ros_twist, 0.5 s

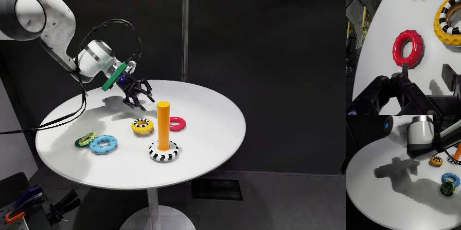R 675 178 78, 21 -77 -60, -57 39 -72, 53. Camera 186 -479 482, 61 63 -49, 72 -70 -1

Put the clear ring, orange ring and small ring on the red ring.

twist: {linear: {x: -0.088, y: 0.031, z: -0.032}, angular: {x: -0.37, y: 0.81, z: 0.45}}
gripper: {position: 0.075}
